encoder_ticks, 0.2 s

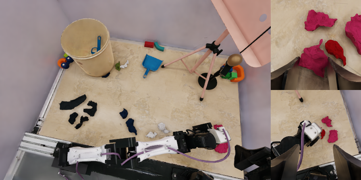R joints -24 43 77 -71 -7 -5, 165 -350 315, 79 -21 -58, -26 -97 0, 59. L joints -73 156 129 -1 -10 -3, 234 -360 27, 40 -79 -46, -89 -45 -1, 46. Camera 150 5 751, 32 7 -94, 19 -98 0
1778,2536,2928,1244,1967,1996,59,1221,3823,3516,2040,1938,2018,46

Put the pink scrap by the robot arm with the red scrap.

1778,2536,2928,1244,1967,1996,60,1223,3811,3518,2015,1933,2018,66
